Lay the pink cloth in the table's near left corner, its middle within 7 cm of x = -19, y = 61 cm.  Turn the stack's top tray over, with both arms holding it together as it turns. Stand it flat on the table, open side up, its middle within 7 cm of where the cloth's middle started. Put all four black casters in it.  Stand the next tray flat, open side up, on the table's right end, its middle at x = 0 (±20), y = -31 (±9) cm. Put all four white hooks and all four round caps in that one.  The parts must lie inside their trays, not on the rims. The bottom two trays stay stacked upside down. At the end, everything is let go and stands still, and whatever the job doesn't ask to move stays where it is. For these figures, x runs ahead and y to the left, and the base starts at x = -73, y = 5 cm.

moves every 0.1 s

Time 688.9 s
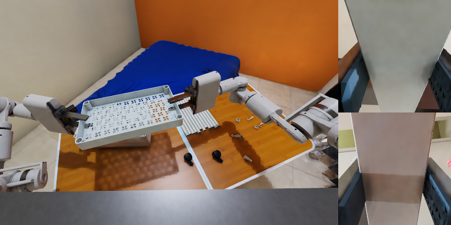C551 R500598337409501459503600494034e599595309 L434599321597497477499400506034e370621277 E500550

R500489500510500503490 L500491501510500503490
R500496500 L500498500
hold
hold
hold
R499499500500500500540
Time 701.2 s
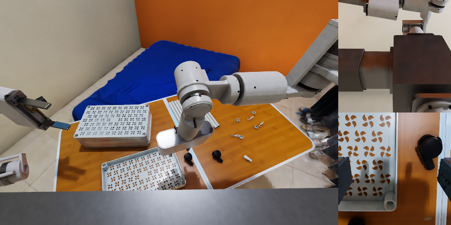C551 R509634310494598517595500531063e579554315 L418588317597500477500400500093e359614278 E500550

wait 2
R512518509495504499500e513513503
R537554521486510497500e535538506
R547563520484512496500e539543504
R527534508492507498500e521522501
R505507501
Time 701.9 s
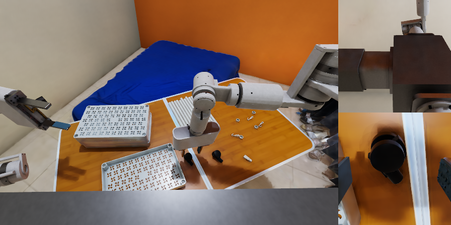C551 R523653317500600501598500519063e590566317 L418588317597500476500400500093e359614278 E500550

hold
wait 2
R499506498500498500500
R498512496499496500500
R498514495499495500500
R498514495500496499500
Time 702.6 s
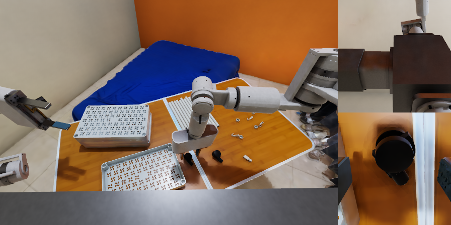C551 R522657315499600500597501525063e590568316 L418588317597500477500400500093e359614278 E500550

R499508497
R499508499
R500512501
R500515500
R500515499
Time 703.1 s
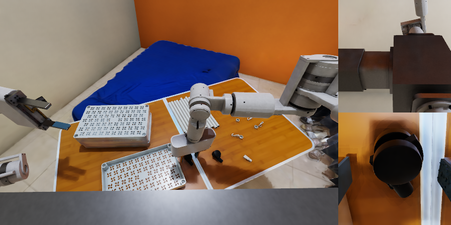C551 R522663315500600500597500526063e588571316 L418588317597500477500400500093e359614278 E500550

R500512499
R500506500500499500460
R500502500500499500460
R500500500500500500460
R500500500500500500460
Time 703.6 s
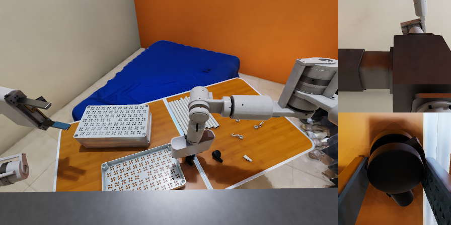C551 R522665314500600500596500526037e588573316 L418588317597500477500400500093e359614278 E500550

R500500500500500500463
R500500500500500500463
R500500500500500500463
R500484500
R500468500
R500462501
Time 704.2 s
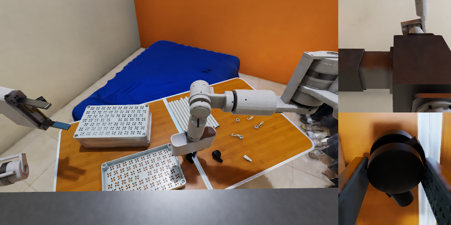C551 R522657314500600500596500526037e588569316 L418588317597500477500400500093e359614278 E500550

R500462501e503483503
R500478501e502492501
R500495501
hold
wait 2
R484501491501492503490e492499499
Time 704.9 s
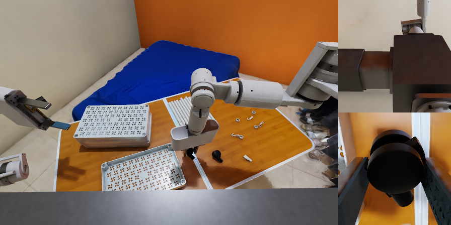C551 R520649314499600500596501528037e587565317 L418588317597500476500400500093e359614278 E500550

R450505470502475508490e471496496
R428506451503463512490e456494492
R442504456503470510490e464494492
R475502479501488504490e483497496
R496501496
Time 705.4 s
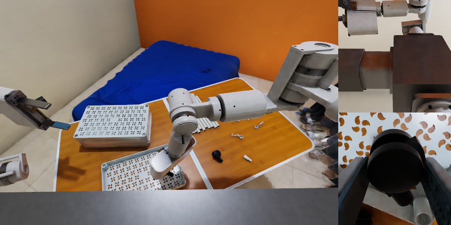C551 R497651297485599500575511565037e574563314 L418588317597500477500400500093e359614278 E500550

hold
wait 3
R500506500
R500512500
R499514500
R499514500
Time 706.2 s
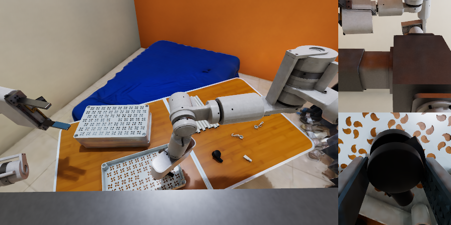C551 R498656298486599500576511564037e574566314 L418588317597500477500400500093e359614278 E500550

R500515499e501518498
R500515500e502520498
R499515499500499500490
R500509499
R500503500500500500516
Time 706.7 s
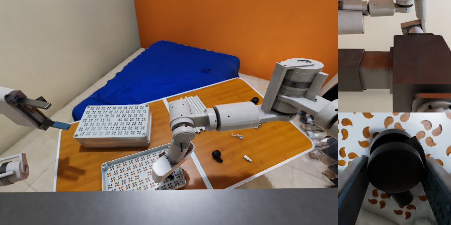C551 R498662298486599500576511565038e574572313 L418588317597500477500400500093e359614278 E500550

R500501500500500500516
R500500500500500500513
hold
hold
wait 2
R500488500
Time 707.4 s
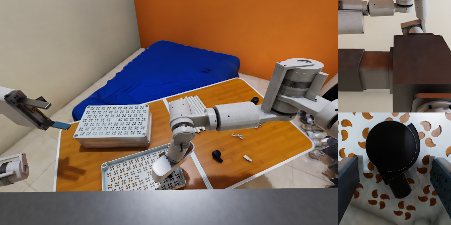C551 R498661298486599501576510565052e574571313 L418588317597500477500400500093e359614278 E500550

R500475500
R499460500500500501511e502484503
R500451500500500500511e502480503
R500471501500500500505
R500493501
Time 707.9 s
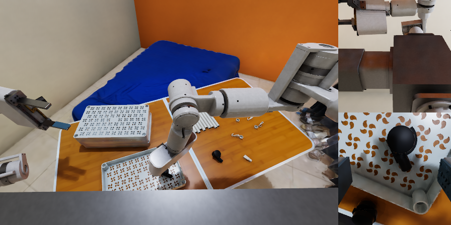C551 R497644298485599500575511565063e575564314 L418588317597500477500400500093e359614278 E500550

hold
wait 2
R507501505500501499500e506500502
R527505519500503498500e523501506
R553510533500507496500e546502509
R574513540500510495500e563501508
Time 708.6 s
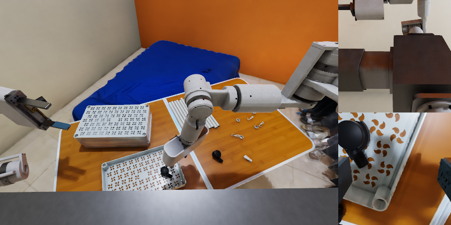C551 R513647308489599502580508559063e588564316 L418588317597500477500400500093e359614278 E500550

R586514538500511494500e572500504
R590513530499511494500e573500497
R584510521498510495500e568499492
R568507511498509496500e554499489
R542504505499506497500e532499492
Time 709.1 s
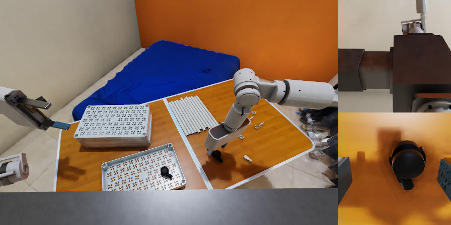C551 R553652320499600501590501544063e620564315 L418588317597500476500400500093e359614278 E500550

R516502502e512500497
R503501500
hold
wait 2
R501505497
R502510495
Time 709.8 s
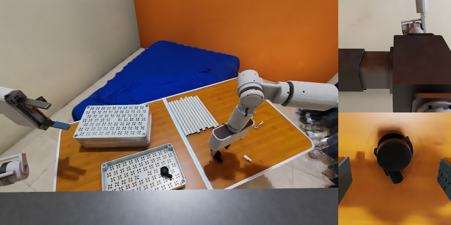C551 R555654319499600500590501544063e622564314 L418588317597500476500400500093e359614278 E500550

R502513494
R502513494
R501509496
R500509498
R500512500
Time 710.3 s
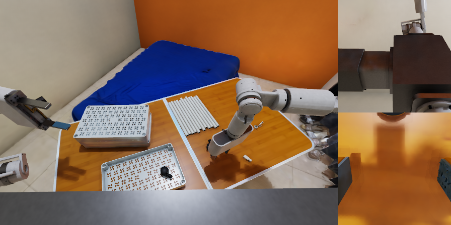C551 R556660317499600500590501544063e623568313 L418588317597500476500400500093e359614278 E500550

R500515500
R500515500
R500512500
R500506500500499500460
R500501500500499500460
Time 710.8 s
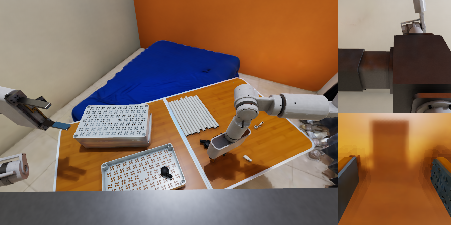C551 R556665317499600500590501544047e623571313 L418588317597500476500400500093e359614278 E500550

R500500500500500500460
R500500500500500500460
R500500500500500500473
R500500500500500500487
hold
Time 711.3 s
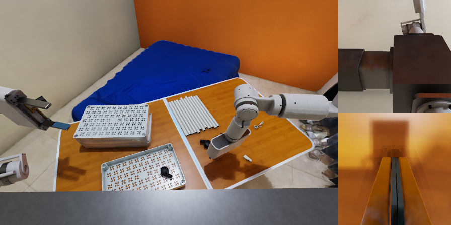C551 R556665317499600500590501544000e623570313 L418588317597500476500400500093e359614278 E500550

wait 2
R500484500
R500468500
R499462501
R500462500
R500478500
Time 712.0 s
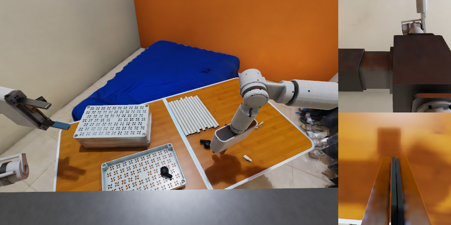C551 R556650317499600500590501545000e623562314 L418588317597500476500400500093e359614278 E500550

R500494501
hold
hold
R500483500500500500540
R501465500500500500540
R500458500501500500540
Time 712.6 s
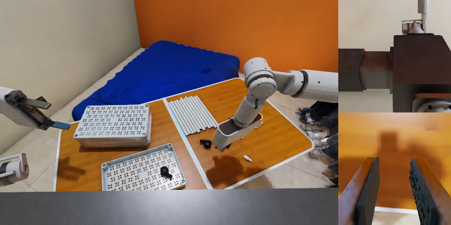C551 R556640317500600500590500545028e624556314 L418588317597500476500400500093e359614278 E500550

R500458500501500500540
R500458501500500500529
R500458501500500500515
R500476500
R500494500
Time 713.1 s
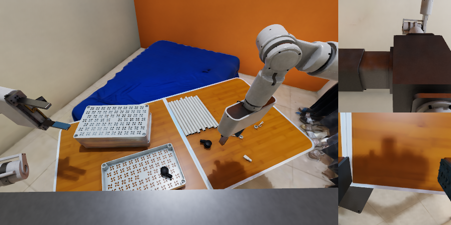C551 R556622317499600501589500545064e623546313 L418588317597500476500400500093e359614278 E500550

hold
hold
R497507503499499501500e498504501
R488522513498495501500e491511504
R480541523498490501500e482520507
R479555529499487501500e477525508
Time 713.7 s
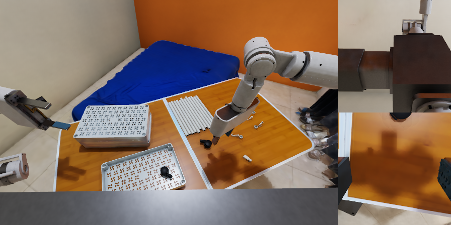C551 R550634324498600498584503554064e619551315 L418588317597500477500400500093e359614278 E500550

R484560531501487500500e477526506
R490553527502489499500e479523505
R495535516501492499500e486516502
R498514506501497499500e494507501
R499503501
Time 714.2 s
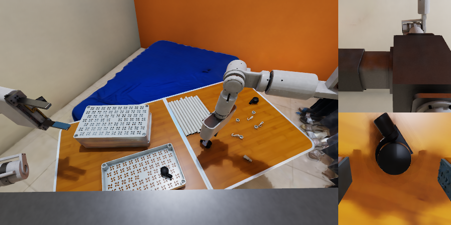C551 R547653333499600500576500565064e611559317 L418588317597500476500400500093e359614278 E500550

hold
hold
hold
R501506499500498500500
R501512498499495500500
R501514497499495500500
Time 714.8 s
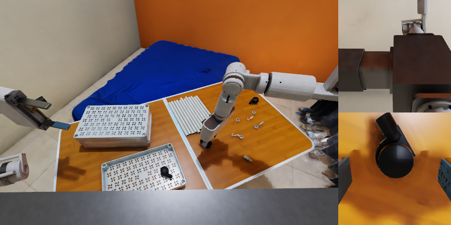C551 R547656333499600500572501569064e611561317 L418588317597500476500400500093e359614278 E500550

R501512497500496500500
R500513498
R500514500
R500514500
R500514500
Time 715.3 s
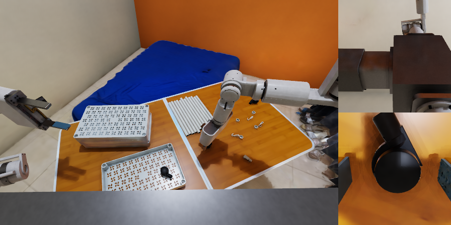C551 R547663333499600500570501571064e611565316 L418588317597500476500400500093e359614278 E500550

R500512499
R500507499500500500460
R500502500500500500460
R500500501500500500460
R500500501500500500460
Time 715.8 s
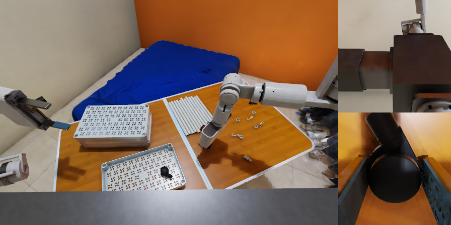C551 R547665332499600500571501571037e611566316 L418588317597500476500400500093e359614278 E500550

R500500500500500500464
R500500500500500500464
R500500500500500500464
R500484500
R500468500
R499462501
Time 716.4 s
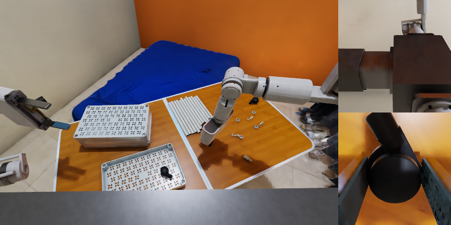C551 R547657332500600500570500571037e611562317 L418588317597500476500400500093e359614278 E500550

R500462501
R500478500
R500494500
hold
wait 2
R484503498501500502490e492505501
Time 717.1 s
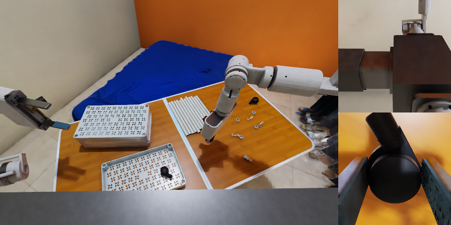C551 R546649333499600500571500571037e609558317 L418588317597500476500400500093e359614278 E500550

R444508492503499507490e469516503
R401511478504499513490e445528502
R378507463503499517490e433533497
R385500456500499517490e437530492
R423496464499499512490e458520491
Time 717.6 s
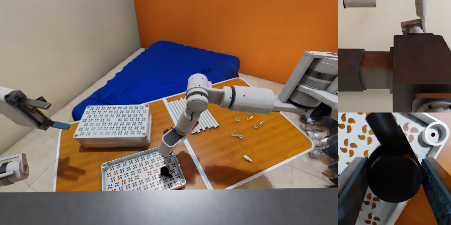C551 R496651317475597504568515571037e586570316 L418588317597500477500400500093e359614278 E500550

R469498484500499505490e484508496
R494500497
hold
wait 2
R500506500
R500512500
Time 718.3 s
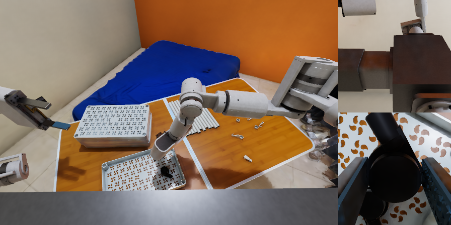C551 R492652315472596504568517572037e582572315 L418588317597500477500400500093e359614278 E500550

R500514500
R500514500
R500515500
R499515500
R500513500499501500490
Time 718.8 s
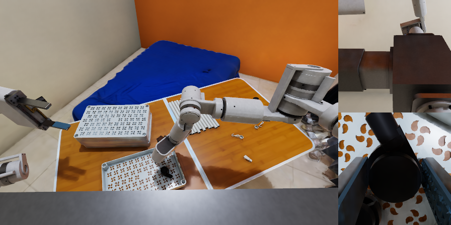C551 R492660315472596504568517571037e582577314 L418588317597500477500400500093e359614278 E500550

R500507499499501500516
R500502499500500500516
R500500500500500500513
hold
hold
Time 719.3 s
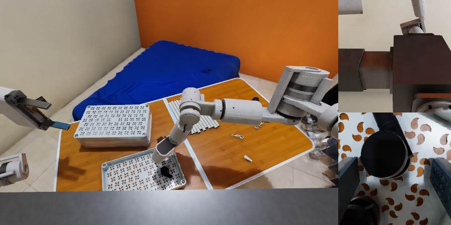C551 R492661315472596503568517571052e582577314 L418588317597500477500400500093e359614278 E500550

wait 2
R500488500
R500475500
R499460500500500501511e501483504
R500451501500500500511e501477505
R500470501500500500505
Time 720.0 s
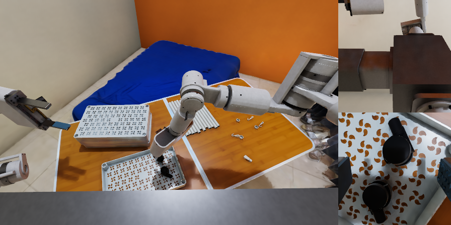C551 R491645316472596503568518571063e582570315 L418588317597500476500400500093e359614278 E500550

R500492500
hold
hold
hold
R500499508501501501500e502501500
R502495529502506503500e509505501
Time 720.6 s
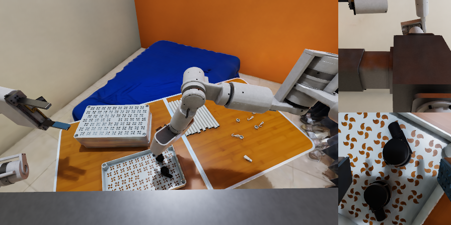C551 R492643318471596505569518570063e584570315 L418588317597500476500400500093e359614278 E500550

R509491558504512505500e517509501
R522489585505518506500e526513501
R544490605506523506500e533516500
R572494617507527504500e540518499
R603501618506531501500e543518496
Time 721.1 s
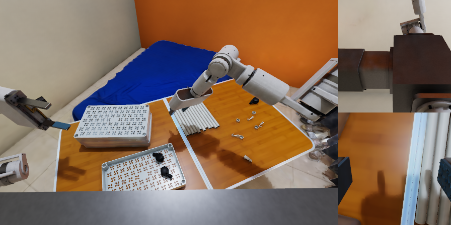C551 R515638370468591528590519540063e599577315 L418588317597500476500400500093e359614278 E500550

R632508607505533498500e546517493
R584507556502519498500e528510495
R595512543501518497500e528509494
R641518549501526494500e538512490
R601514528500518495500e526507493
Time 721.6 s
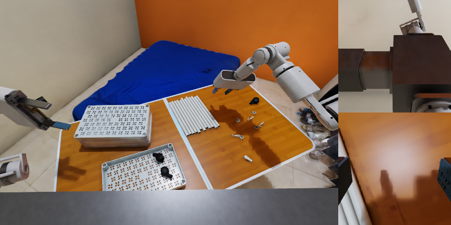C551 R576644403490591541599512498063e617583312 L418588317597500476500400500093e359614278 E500550

R593513513499515496500e524505492
R626518508497520494500e530506489
R632519497496521492500e531505488
R596513490497515495500e523503490
R555507491498509497500e514502494
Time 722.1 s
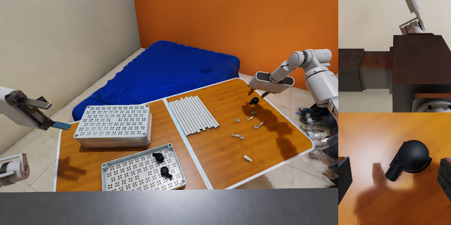C551 R629651404511592537595501469063e629585307 L418588317597500476500400500093e359614278 E500550

R521504496499504499500e505501498
R503501500
hold
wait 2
R499505500500504500500
R497511500500508499500
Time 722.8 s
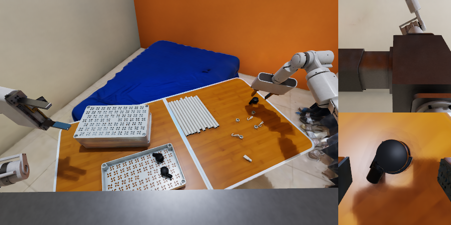C551 R631652403513592536593501463063e629585307 L418588317597500476500400500093e359614278 E500550

R496514500500508499500
R495513500500508500500
R498513502500505500500
R501513504
R503513505
